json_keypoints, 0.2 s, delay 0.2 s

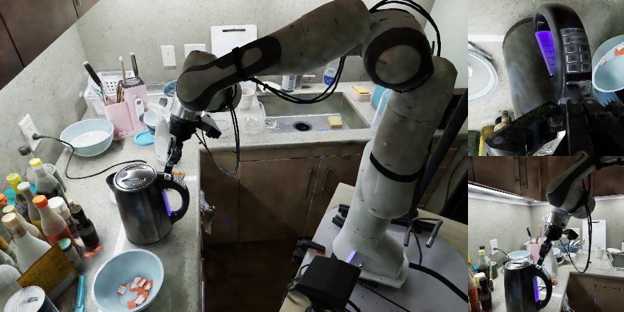R 553 196 397, 14 43 -89, -67 71 24, 0. Camera 51 690 984, 39 -68 -62, -87 -49 0
{"arm": {"points": [536.1, 144.2, 503.2, 559.8, 189.3, 394.1, 546.4, 203.4, 398.9]}}

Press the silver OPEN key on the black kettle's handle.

{"arm": {"points": [537.4, 145.8, 483.2, 561.1, 190.9, 374.0, 547.6, 205.0, 378.8]}}
